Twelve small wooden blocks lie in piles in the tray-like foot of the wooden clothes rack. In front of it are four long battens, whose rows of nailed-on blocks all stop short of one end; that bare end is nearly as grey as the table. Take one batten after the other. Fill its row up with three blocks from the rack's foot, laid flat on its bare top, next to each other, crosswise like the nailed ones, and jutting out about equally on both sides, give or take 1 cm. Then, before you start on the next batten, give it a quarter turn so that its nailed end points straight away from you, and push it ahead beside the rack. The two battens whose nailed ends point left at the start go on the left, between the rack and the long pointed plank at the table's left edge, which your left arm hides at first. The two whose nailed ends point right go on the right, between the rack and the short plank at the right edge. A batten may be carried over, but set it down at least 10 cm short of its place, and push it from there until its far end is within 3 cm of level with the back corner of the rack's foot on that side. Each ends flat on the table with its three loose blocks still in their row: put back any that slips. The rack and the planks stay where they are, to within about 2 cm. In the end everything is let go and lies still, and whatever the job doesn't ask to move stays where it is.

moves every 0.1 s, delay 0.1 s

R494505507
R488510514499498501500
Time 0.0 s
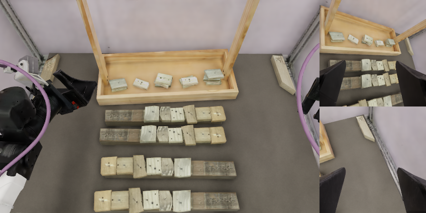C559 R610636339537533587593494463088 L446634348535518592579442482088

R481517524499497501500
R478522531499497502500
R478524535
R486513526
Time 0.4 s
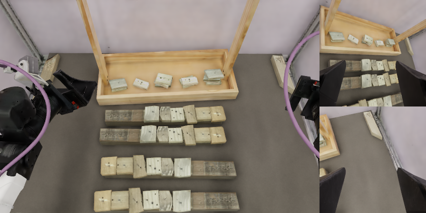C559 R603642345531537588595494469088 L446634348535518592579442482088

R487510526504501501500
R486508527504501501500
R480512533504499501500
R482513529
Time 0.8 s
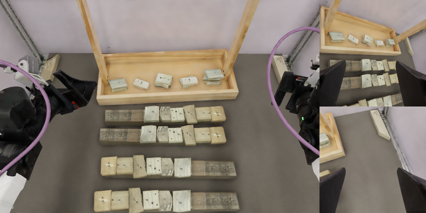C559 R598647353529538588596495471088 L446634348535518592579442482088

R483514528503500501500
R483512529503500501500
R478514534503499501500
R482512528503499501500
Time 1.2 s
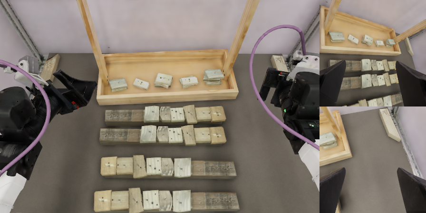C559 R591654361525540588597495474088 L446634348535518592579442482088

R482509529504500502500
R481503531506500502500
R477504537506499502500
R480502532505499502500
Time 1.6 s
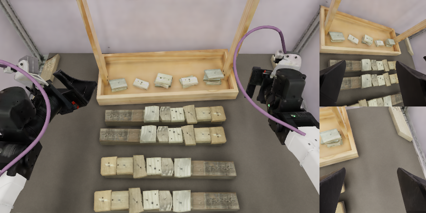C559 R585662369522543587597495477088 L446634348535518592579442482088

R481501532505499502500
R480498533506500502500
R476500539507499502500
R479500533506499502500
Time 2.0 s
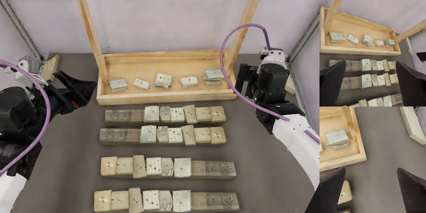C559 R578668378519545588598496481088 L446634348535518592579442482088

R480504531505499502500
R480502533505499502500
R475502539506498502500
R478501532505499502500
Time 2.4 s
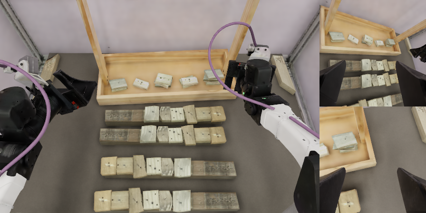C559 R571674387516545588599497484088 L446634348535518592579442482088

R478505531504499502500
R478505532504499502500
R475505538505498502500
R479505530504498502500
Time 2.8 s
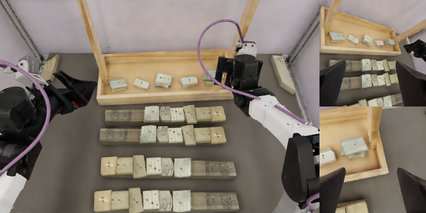C559 R566678394513546588599498486088 L446634348535518592579442482088

R480510528503498502500
R482510527504499502500
R482507530505499503500
R485511525504499503500
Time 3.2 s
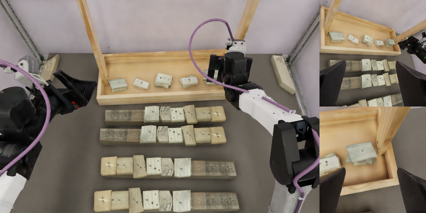C559 R561685402511547587599498488088 L446634348535518592579442482088

R490510519504499502500
R493506516505499502500
R495502515505499502500
R495498515505499502500
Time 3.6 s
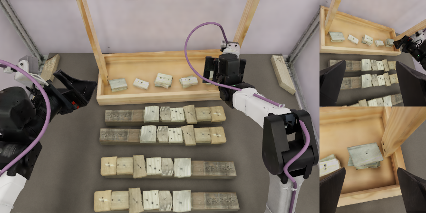C559 R559692405511548587599498489088 L446634348535518592579442482088

R496497514505499502500
R498497513505500502500
R499498512505500502500
R499499512505500501500
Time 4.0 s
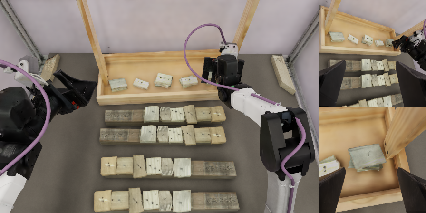C559 R558694407510548587599499490088 L446634348535518592579442482088

R499499511505500501500
R498496510504500501500
R498494509504500501500
R498492508504500501500
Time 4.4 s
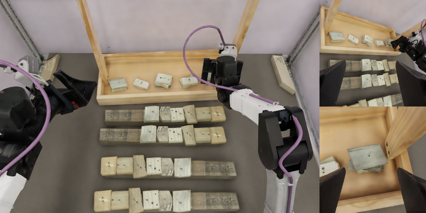C559 R558696407510548587599499490088 L446634348535518592579442482088

R499492508504500501500
R499492508504500501500
R499492508504500501500
R498493507504500501500
R499495505
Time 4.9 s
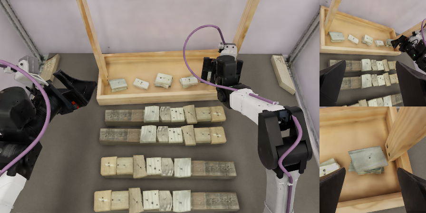C559 R558695409509546588599500490088 L446634348535518592579442482088

R499498503
hold
hold
hold
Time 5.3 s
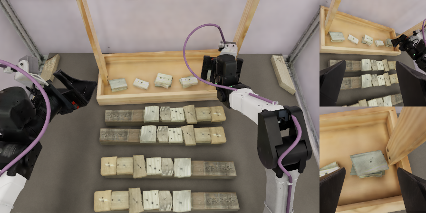C559 R558694410509544589599500490088 L446634348535518592579442482088

hold
R501506501500498500500
R501511503500497500500
R501516504500497500500
R502518504
R502514502
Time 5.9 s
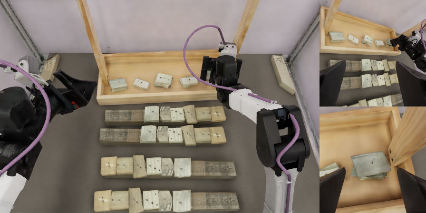C559 R557696411507544590600502491088 L446634348535518592579442482088

R502509502
R502506503
R502506503
R503507502
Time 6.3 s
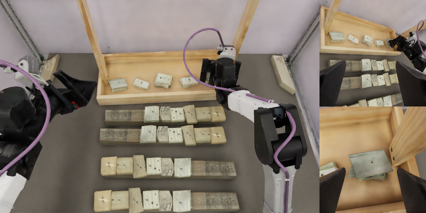C559 R557700411507544590600502491088 L446634348535518592579442482088

R503507502
R503506503
R503504503
R503502502
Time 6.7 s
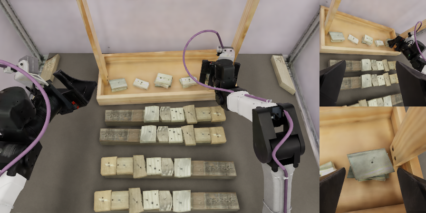C559 R557703412507544589600502492088 L446634348535518592579442482088

R503500501
R503498501
R504498501
R503498501
R503498501
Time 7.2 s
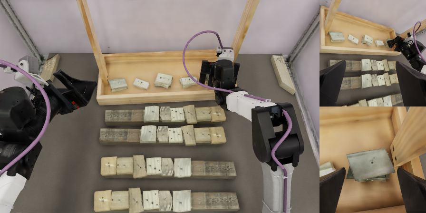C559 R557703412507544589600501492088 L446634348535518592579442482088

R502499500
hold
hold
hold
